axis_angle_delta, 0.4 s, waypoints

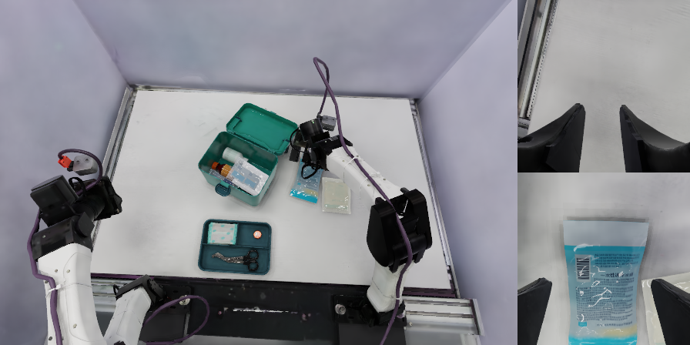R 444 -151 64, 49 -14 -86, -24 -97 2, 91. L 243 424 175, 66 20 -72, 28 -96 0, 34. Camera 49 10 866, 39 2 -92, 5 -100 0

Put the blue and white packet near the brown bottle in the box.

right position: 0.0 -0.1 -4.1; rotation: -0.97 0.25 -0.06 8.1; gripper: 9.2
left position: 0.0 0.0 0.0; gripper: 3.4
